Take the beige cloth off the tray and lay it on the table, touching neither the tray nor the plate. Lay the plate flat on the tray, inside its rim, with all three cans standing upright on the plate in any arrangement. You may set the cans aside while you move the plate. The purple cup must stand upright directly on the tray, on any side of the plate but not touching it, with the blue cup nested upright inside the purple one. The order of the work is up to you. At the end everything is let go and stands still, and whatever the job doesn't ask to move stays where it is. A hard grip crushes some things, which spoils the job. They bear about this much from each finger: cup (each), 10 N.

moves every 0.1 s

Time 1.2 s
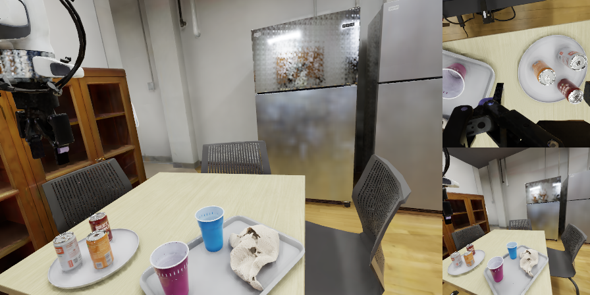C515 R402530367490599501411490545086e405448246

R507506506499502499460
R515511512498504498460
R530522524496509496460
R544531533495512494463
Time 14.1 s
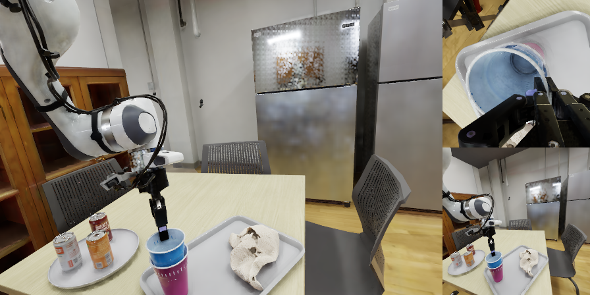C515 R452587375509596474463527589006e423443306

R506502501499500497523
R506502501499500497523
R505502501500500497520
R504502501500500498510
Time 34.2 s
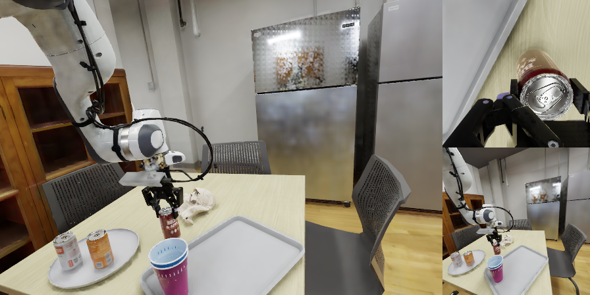C515 R442598418503600497405503531058e427456330

R499512495502498503490
R499509496501498503490
R499507496501498503490
R500502497502499502490
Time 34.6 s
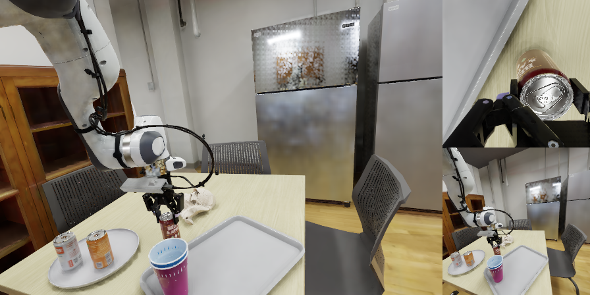C515 R442602417502600497405503531058e428457332

R500500498502499502490
R500500497502499502490
R499500496
R499500496
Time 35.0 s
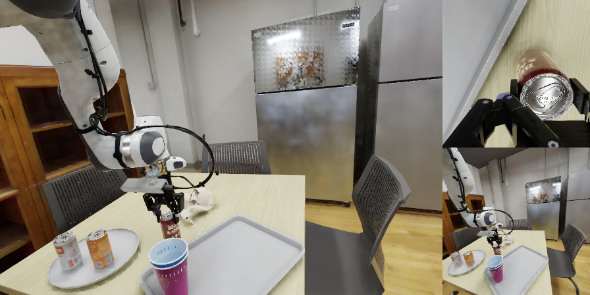C515 R442602418502600498405503531058e428457333

R499500496
R499500495
R499500495
R498500495
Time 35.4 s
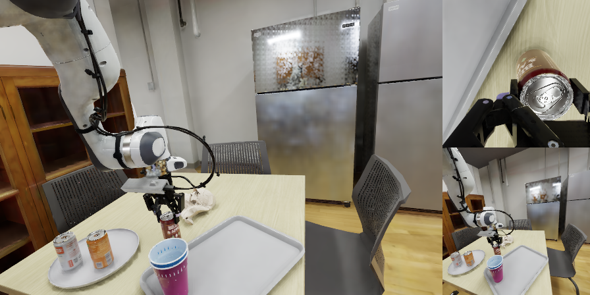C515 R442602418502600499405502530058e428457333

R498500495500499502528
R498500495500499502528
R498488495500499501528
R498476496500500501520
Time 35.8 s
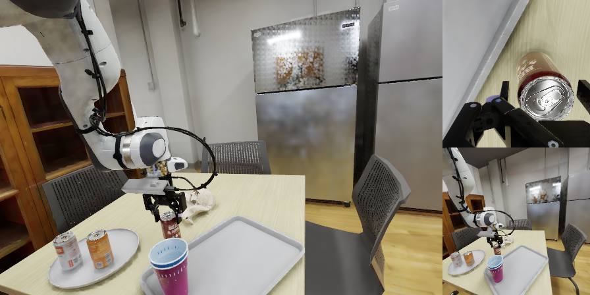C515 R442602417501600499405501530080e428457332

R490455495500500501511
R482437490
R457445479
R437459469
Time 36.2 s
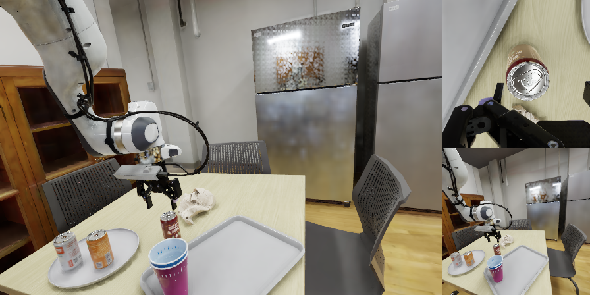C515 R437590418500600501404500529086e424452325

R421477461
R414488458497502500500
R418492460498502499500
R424493464
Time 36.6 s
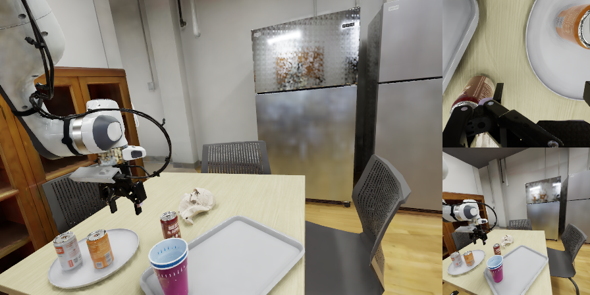C515 R410588408499600498404500527086e417447318

R438493470500503499500
R449493475501503499500
R465492481501503499500
R476493486501503499500
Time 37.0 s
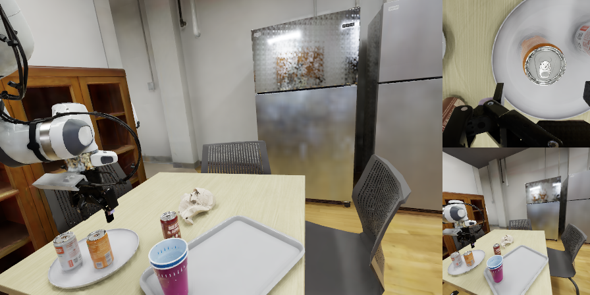C515 R394588402499600498404499527086e413445315

R488493491500503499500
R495493495500503499500
R498493497500503499500
R499493497500503499500
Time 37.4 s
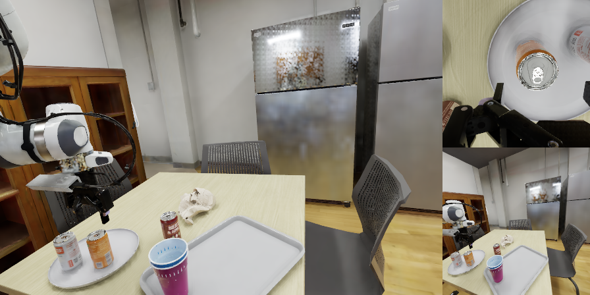C515 R392588401499600498404499528086e412445314

R499493497500503499500
R499493497
R499494497
R499495496
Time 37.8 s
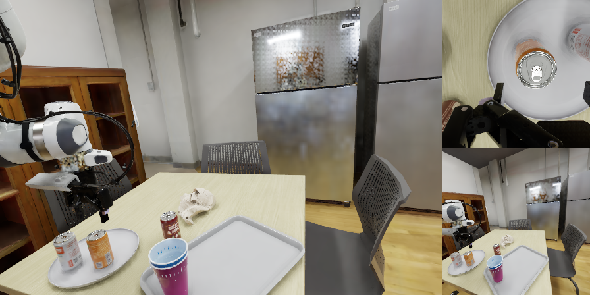C515 R392586401499600499405499530086e412445313

R499497496
R500499496
R501500498
hold
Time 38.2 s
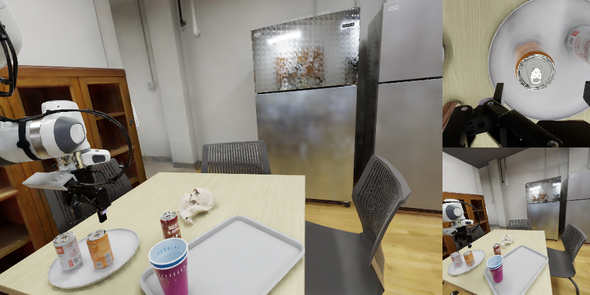C515 R392586400500600499405500530086e412444312

hold
hold
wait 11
R500509501
R500517501
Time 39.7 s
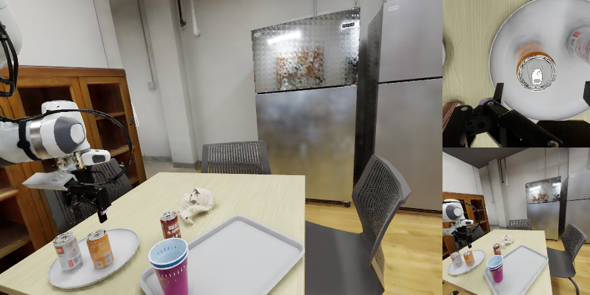C515 R392586400500600498405501530086e412445313

R500530502
R500540503
R498543504
R497541504
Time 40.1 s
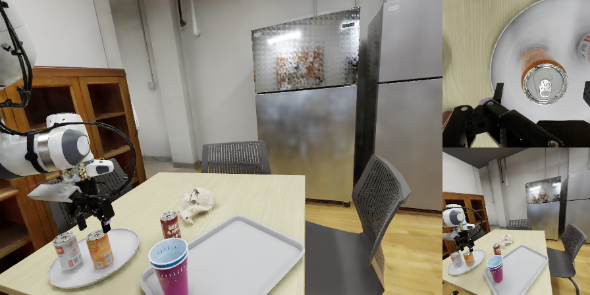C515 R393595399501600497404502530086e412447319

R496532505
R495523506
R495513506
R495507506
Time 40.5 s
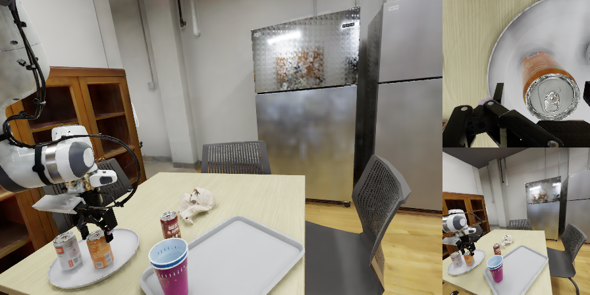C515 R393602399500600496405501530086e413450324

R495503505
R496502505
R496502504503500500460
R496502504503500500460
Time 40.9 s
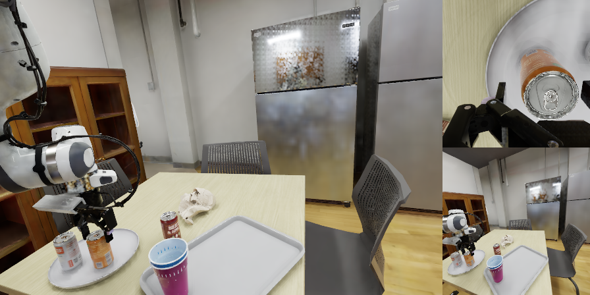C515 R393602400500600497405501530077e413451325

R496502502502500500460
R497501500501500500460
R499500500500500500460
R501497499500500500460
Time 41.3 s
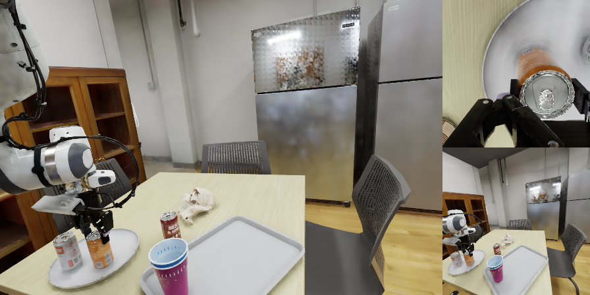C515 R392602400500600498405501530059e412451325

R501497499500500500460
R501497499500500500460
R501497499
R501497499
R501497499
R501497499
R501497499
R501497499
R501497499
R501497499
R501497499
R501498498
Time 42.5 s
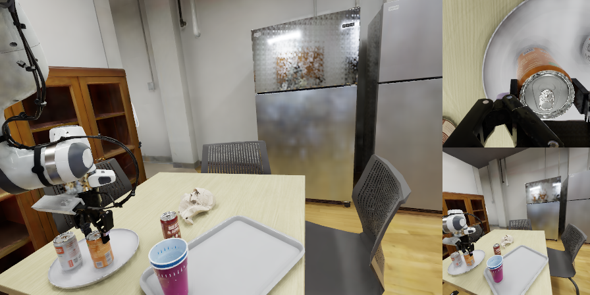C515 R392602401500600499405501530059e412451325

R501498498
R501499498
hold
hold
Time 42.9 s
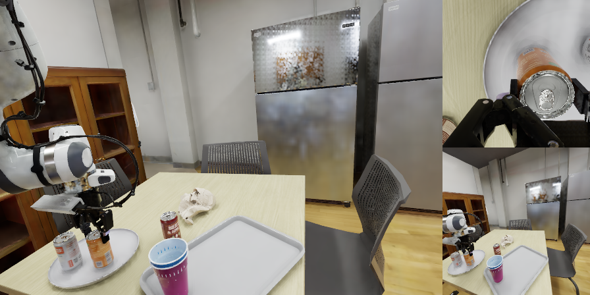C515 R392601400501600499405501530059e412450324

R501490498
R502479498
R512467485
R522458472
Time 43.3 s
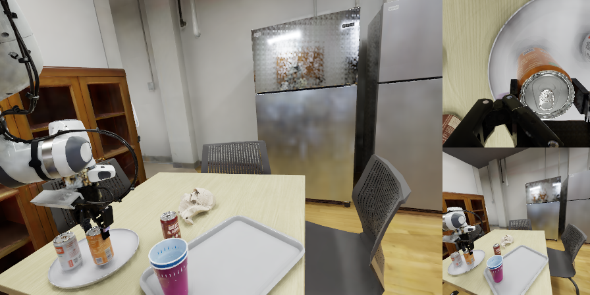C515 R394597399501600498405501531059e412448319

R537467454
R547478441
R548492438
R545499441
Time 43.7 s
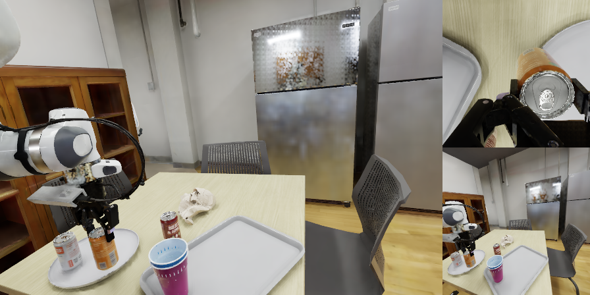C515 R407591383501600496405502531059e414442304

R535509455
R527516468503499501490
R516519483503499501490
R509520493503499501490
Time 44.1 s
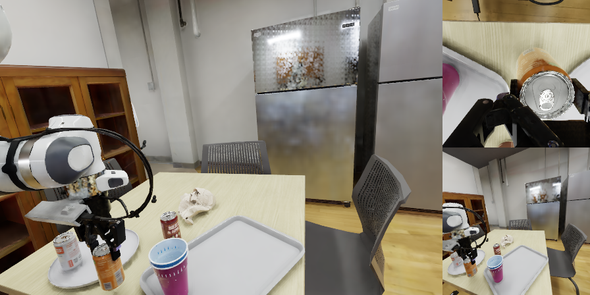C515 R415595371501600496405502531059e414440299

R504518501503498501490
R503518505502498500490
R502518507
R503518508
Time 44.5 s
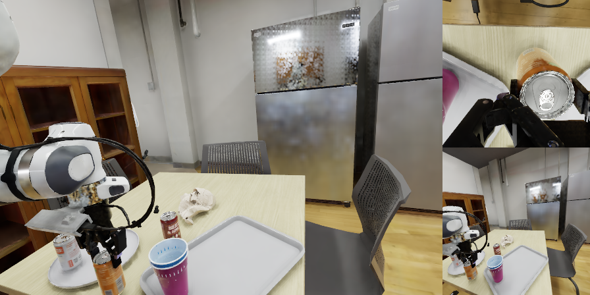C515 R415598370501600497405501530059e415441302

R502514508
R502511509
R501507510
R501505510
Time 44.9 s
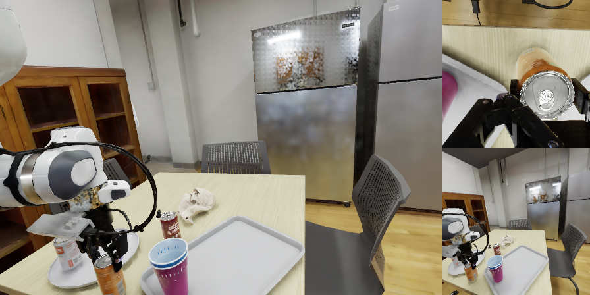C515 R415600369500600497404501529059e416442304

R501504511
R501504511
R501504509
R500504507
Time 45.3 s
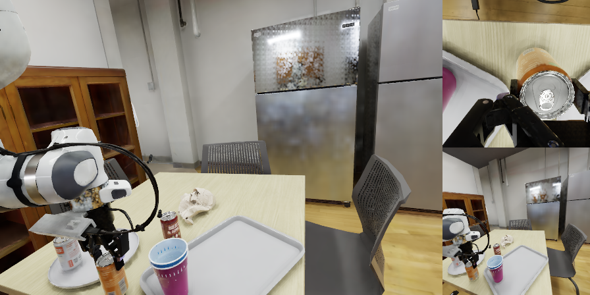C515 R416601371501600498404501530059e416442306

R500503504
R500502502
hold
hold
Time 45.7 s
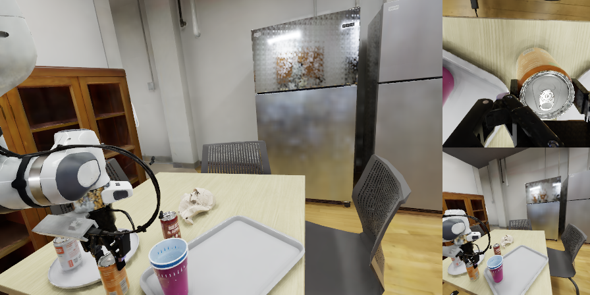C515 R416602372501600498405501530059e417443308

R500498499
R500498499
R500498499
R500498499
R500498499
R500498499
R500498499
R500498499
R500498499
R500499498
R500499498
R500500497
R500500497
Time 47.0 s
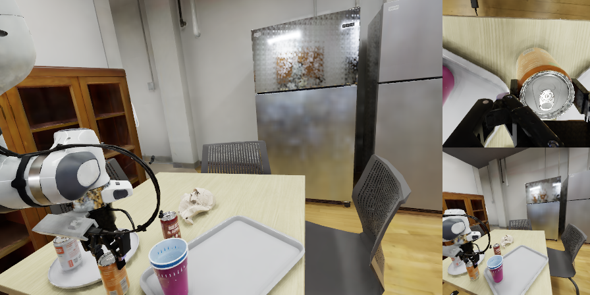C515 R416602372501600499405501530059e417443307

R500500498
R500500499500500500528
R500499500500500500528
R500490500500500500528
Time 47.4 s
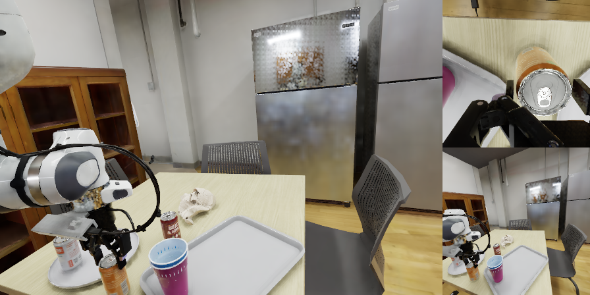C515 R416601372501600499405501530071e416442306

R499481499500500500520
R495463500499500501511
R489448501
R468453512
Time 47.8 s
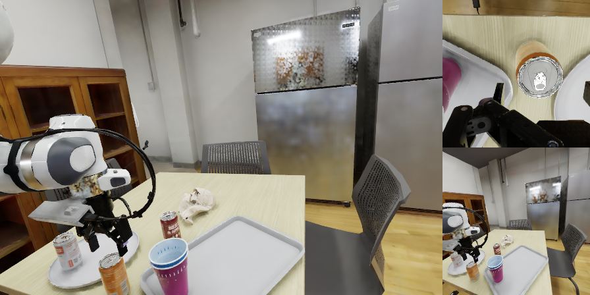C515 R416592373501600499405502531086e414440297

R448464524
R432482532
R424496536498500502500
R422505539496501502500
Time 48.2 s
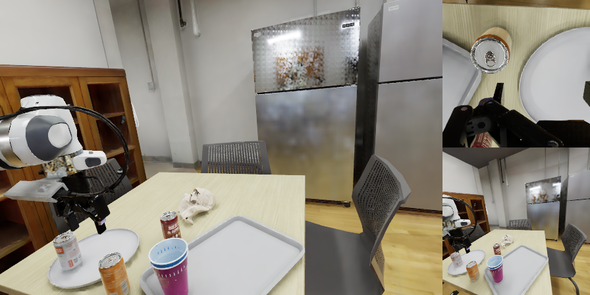C515 R399582382502600503404501529086e410439293

R423511542495501502500
R428513542495501502500
R431515542495501502500
R441515536495501501500
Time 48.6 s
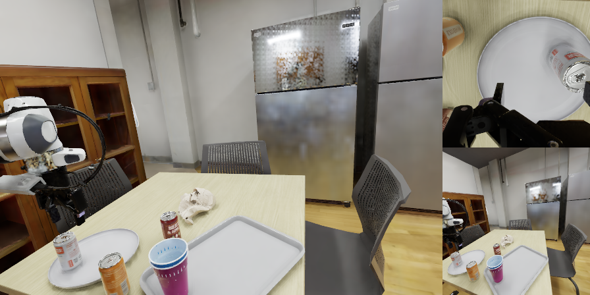C515 R379581393501600503404500530086e409442304

R448515531495500501500
R460514524495500501500
R469513518495500500500
R479513511496501500500
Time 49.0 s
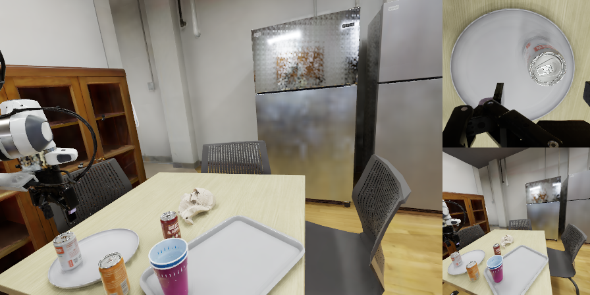C515 R369582400501600502404500530086e407445312

R485512506496501500500
R489511503496500500500
R491510501496500500500
R492510501497500500500
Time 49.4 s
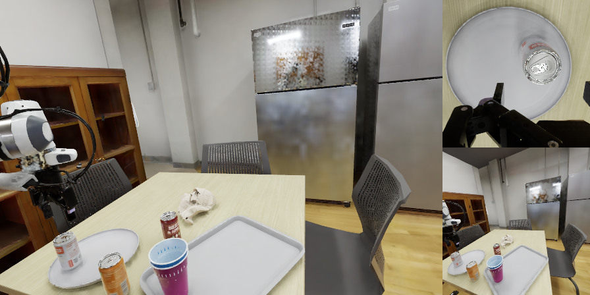C515 R368583401500600502405500530086e407445314

R492510500497500500500
R493509500497500500500
R495507501
R497504501
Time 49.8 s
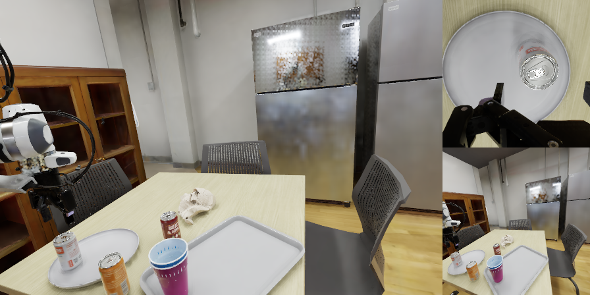C515 R366585401500600499405501530086e407447317

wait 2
R501498499
R501498499
R501498499
R501498499
R501498499
R501498499
R501498499
R501498499
R501498499
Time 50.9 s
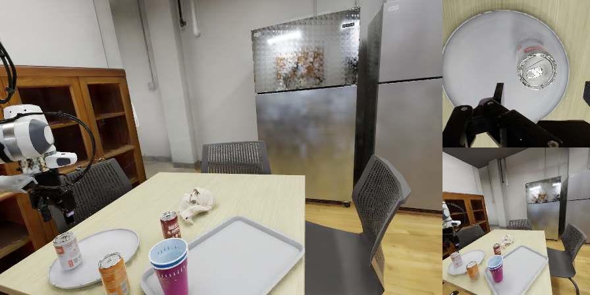C515 R366585402500600499405501530086e407447318

R501499499
R501500498
R501500498
R501501498
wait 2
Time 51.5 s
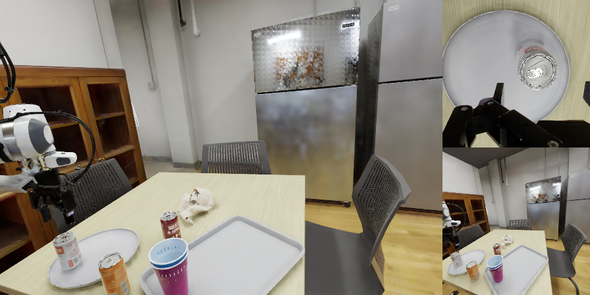C515 R366585402501600499405501530086e407447317

hold
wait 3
R500508501
R499517501
R499530501
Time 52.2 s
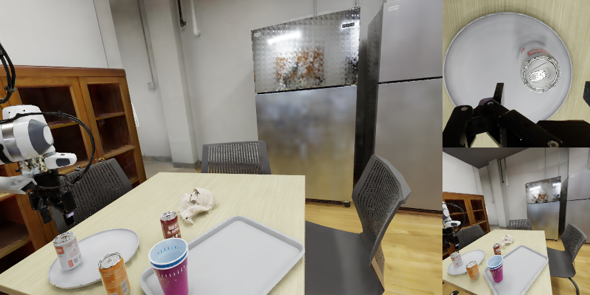C515 R367586401501600498405502530086e407447318

R497542502
R496545503
R495545504
R495536506
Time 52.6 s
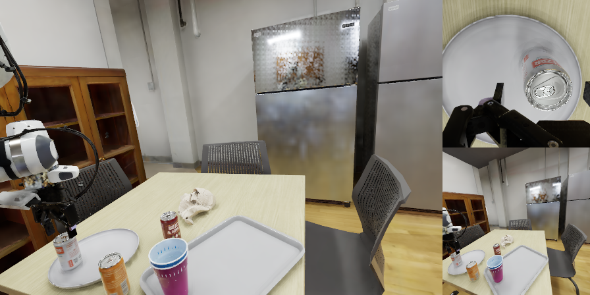C515 R367597399502600498405502530086e406450324

R495527507
R495517508
R495511509
R495507510
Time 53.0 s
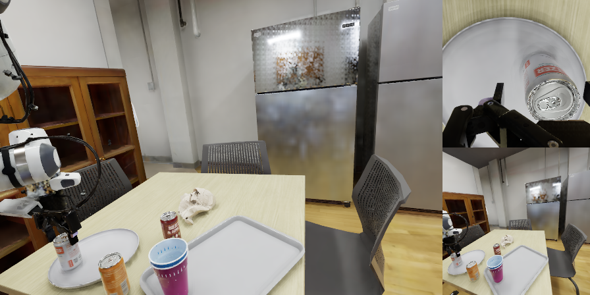C515 R367601399502600498405502530086e406452327

R495506510
R495506510501500501460
R495506509501500501460
R496506507500500501460
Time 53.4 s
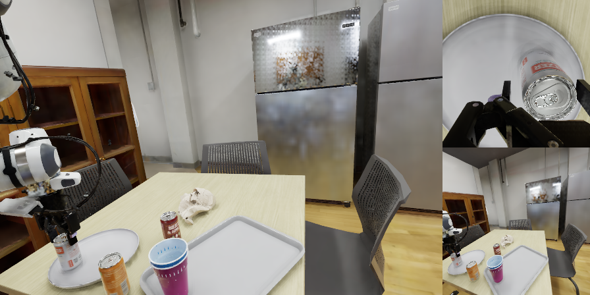C515 R366601400501600498405502530067e405453327

R497504505500500501460
R499503503500500501460
R500499500500500500460
R500499500500500500460
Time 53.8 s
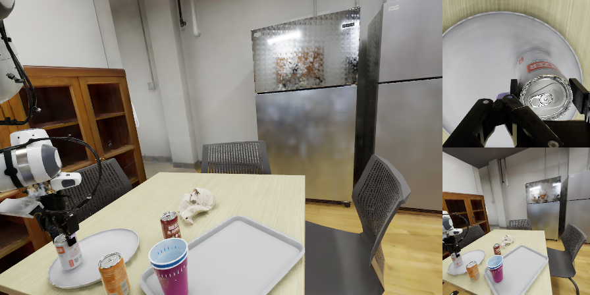C515 R366601401501600499405501530058e405453328

R500499500500500500460
R501488501
R502477501
R518464510500498500490
R535453517499497500490
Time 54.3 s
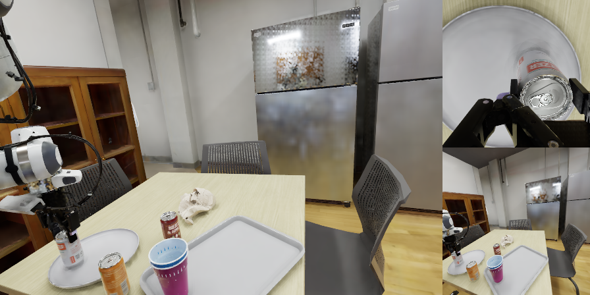C515 R367599404501600500405501530058e406453327

R556458527499495500490
R569468533498493501490
R575481535498492501490
R575490536497492501490
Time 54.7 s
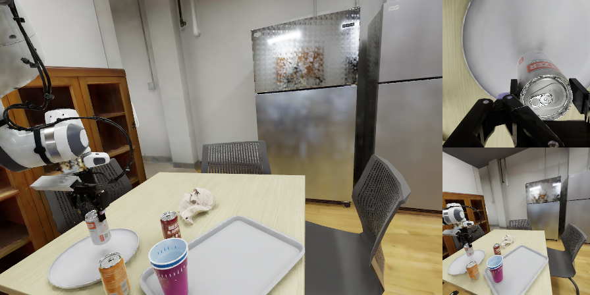C515 R388591415502600501403502526058e413451325

R572495537497491501490
R568497539497491502490
R561499538497491503490
R556500536497492503490
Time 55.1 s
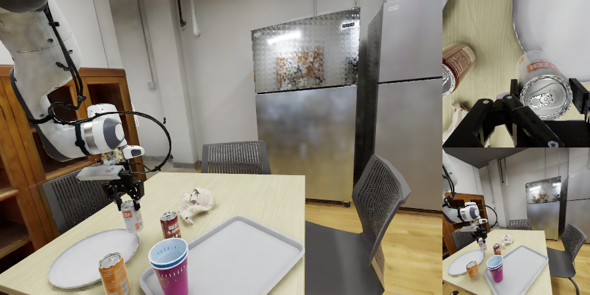C515 R412591426503600501402503519058e420454330

R543507530497493503490
R531513524498494503490
R517517516498495503490
R507517510498496503490
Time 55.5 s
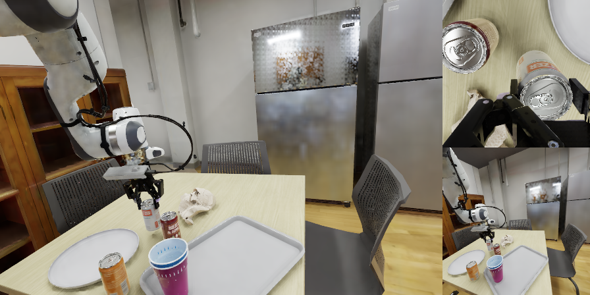C515 R423596432503600499401503516058e424460336

R502513506498497503490
R500509505499497502490
R500506505500497502490
R500505504501497502490
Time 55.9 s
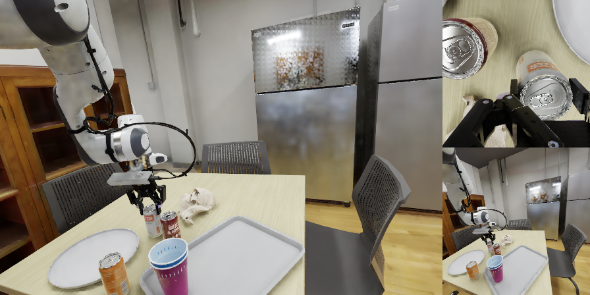C515 R423602433502600498401502515058e425463340

R500501504501497501490
R500498503501497501490
R500498503501497501490
R500498503501497501490
R500498503501497501490
R500498502
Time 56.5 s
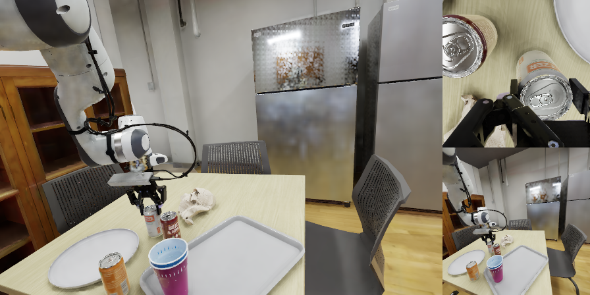C515 R423602433502600498401502514058e425464340

R500498502
R500498501
R500498501
hold
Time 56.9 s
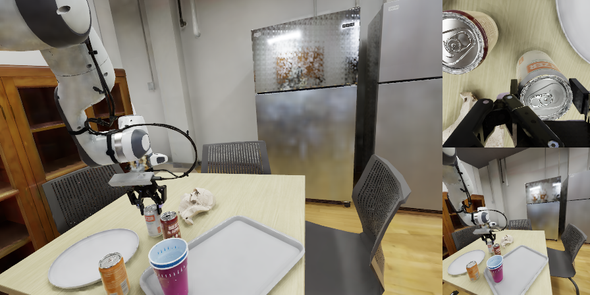C515 R423602433502600499401502512058e425464340

hold
hold
R499498499
R499498499
R498499499
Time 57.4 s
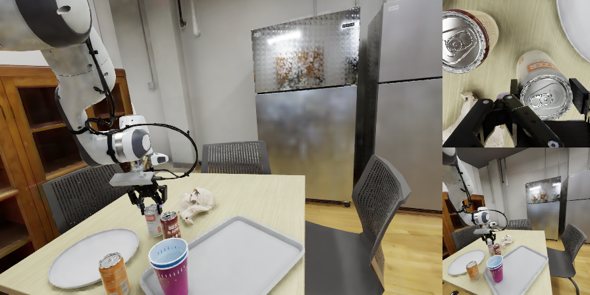C515 R424602434501600499401501512058e426464340

R499499499
R499499499
R499499499
R499499499
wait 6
R500499499500500500528
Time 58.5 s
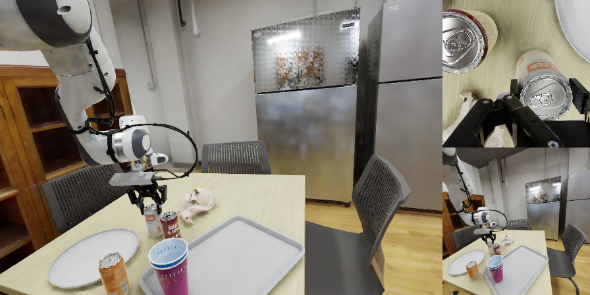C515 R423602434501600499401501512058e426464340

R500499499500500500528
R500488499500500500528
R500479499499500500520
R499461490499501501460
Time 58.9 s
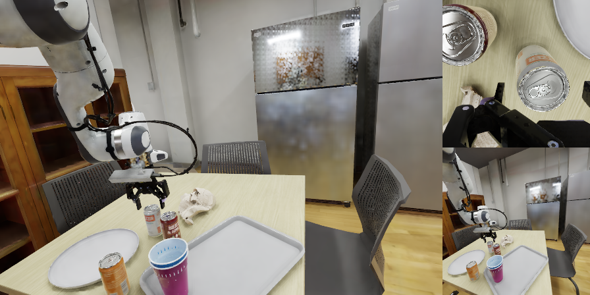C515 R423598435500600500401500513085e426462338

R498448481498501502460
R496457455499502507460
R494472431499502510460
R493493412499503513460
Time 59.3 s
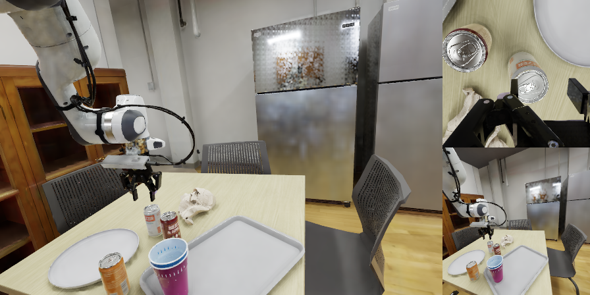C515 R420586426491600501401491515053e425453328

R494507406501503514466
R495527421502504514476
R498541436503504514486
R500548460502504511500
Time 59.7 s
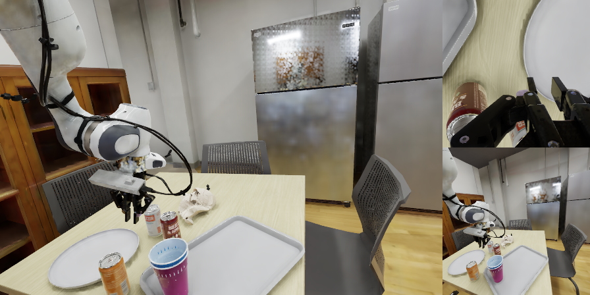C515 R418592405475597504405475518023e426448318

R501550479502503509500
R500542494501502507500
R498535501501502506500
R498524504500501504500
